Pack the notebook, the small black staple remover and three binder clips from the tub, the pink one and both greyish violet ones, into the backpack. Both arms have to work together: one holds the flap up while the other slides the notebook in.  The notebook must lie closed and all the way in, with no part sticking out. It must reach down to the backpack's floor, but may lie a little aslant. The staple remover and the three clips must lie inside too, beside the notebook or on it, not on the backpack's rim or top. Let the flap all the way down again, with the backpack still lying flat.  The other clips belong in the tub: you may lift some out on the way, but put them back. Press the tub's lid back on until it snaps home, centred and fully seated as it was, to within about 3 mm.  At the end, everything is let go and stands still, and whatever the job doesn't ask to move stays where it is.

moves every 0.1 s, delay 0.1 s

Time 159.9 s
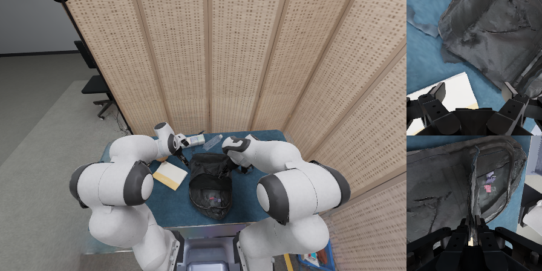C550 R521739360448582477482463409006e562607287 L460739388522597494565481427082e438609296

L481517509501491507500
L481518509501492507500
L481518510501491507500
L480520510501491508500
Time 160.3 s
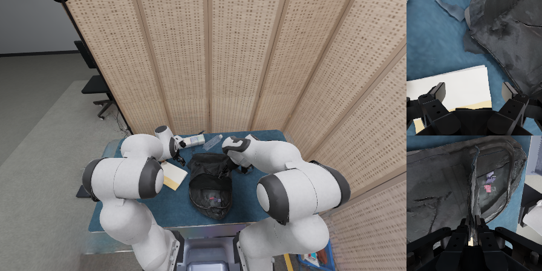C550 R521739360448582477482463409006e562607287 L451747391512599497577489437082e444610301

L491510506501495504500
L494507504501497503500
L491508505501496503500
L489511505501495504500
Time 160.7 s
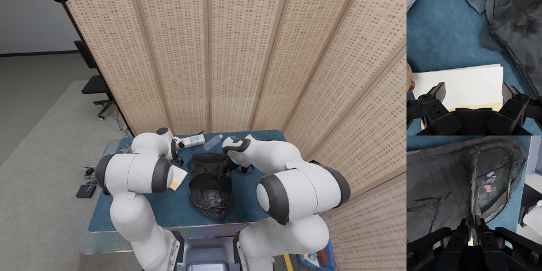C550 R521739360448582477482463409006e562607287 L446751393505600499582495442082e449612305

L493509504501496503500
L496505503500497502500
L495505503500498502500
L495505504500498502500
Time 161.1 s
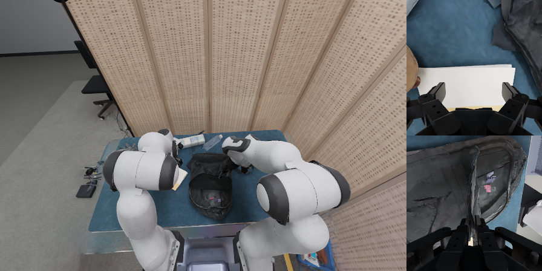C550 R521739360448582477482463409006e562607287 L444754394502600500584498446082e453614308

L495505503501497501500
L495505503501497501500
L497504501
L500502501
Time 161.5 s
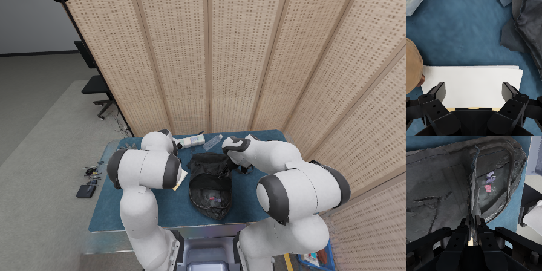C550 R521739360448582477482463409006e562607287 L441756395500600500586500449082e454615309

hold
hold
hold
hold
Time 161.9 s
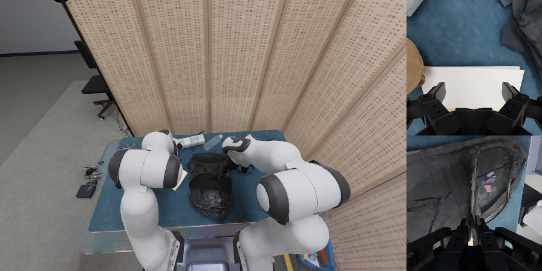C550 R521739360448582477482463409006e562607287 L442756395500600501586500449082e455616311

L504513508504500498500
L508525517508500495500
L506525515507500496500
L506523514506500496500
L509522518508500495500
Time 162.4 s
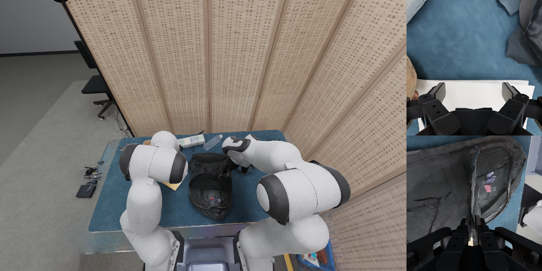C550 R521739360448582477482463409006e562607287 L445765401505599510586501449082e458621319

L504520512505500497500
L501519504
L503513504501500499500
L496514495
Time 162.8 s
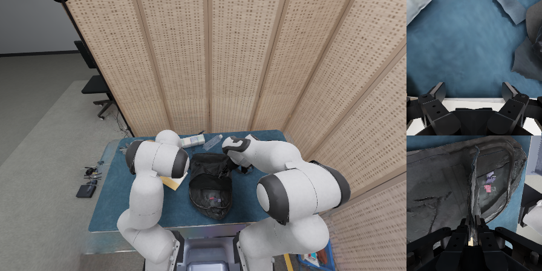C550 R521739360448582477482463409006e562607287 L446773404508599514586500450082e458625325

L491511488
L492500484
L490499480
L489499477500501500500
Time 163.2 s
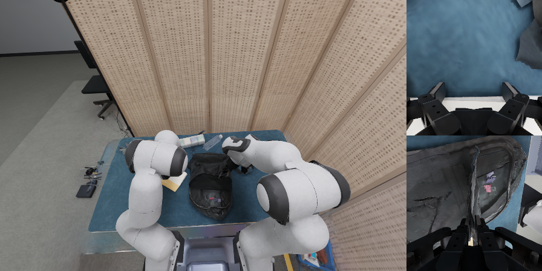C550 R521739360448582477482463409006e562607287 L442776397508599515586500450082e455625325

L488499475501502500500
L486499469501505500500
L486499467500507500500
L489499474500506500500
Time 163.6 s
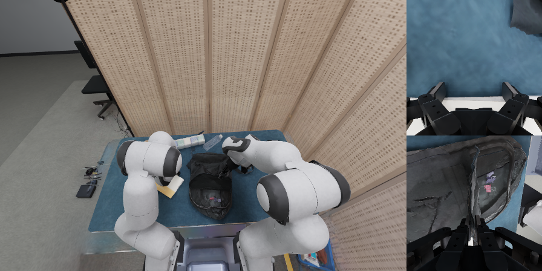C550 R521739360448582477482463409006e562607287 L439775390509598515585501448082e452622323

L500500500500500500500
L500500500500500500500
L510501515501504501500
L501504496
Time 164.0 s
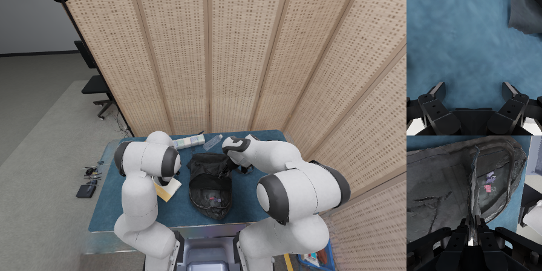C550 R521739360448582477482463409006e562607287 L440776389509598515583501444082e451622323

L496500496
L499499499
hold
hold
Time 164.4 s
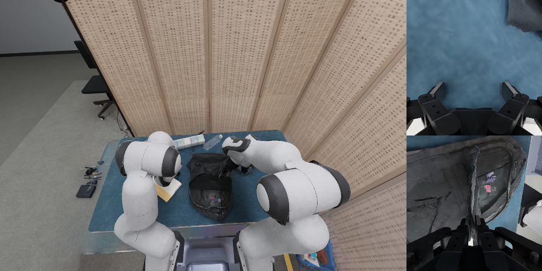C550 R521739360448582477482463409006e562607287 L439776389509598515583501444082e451622323

L495499491
L491497483499501500500
L487496477499503500500
L500500500500500500500
L500500500500500500500
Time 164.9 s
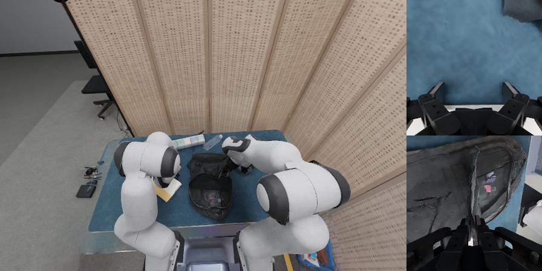C550 R521739360448582477482463409006e562607287 L436775383509599514583500444082e451621322

L508503511
L500502497
L499500502
L500500502
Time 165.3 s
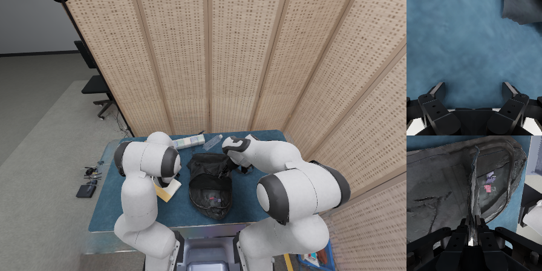C550 R521739360448582477482463409006e562607287 L438776386509599513582501442082e451622322

L501500504
L501500502
hold
L501496502
L501492502
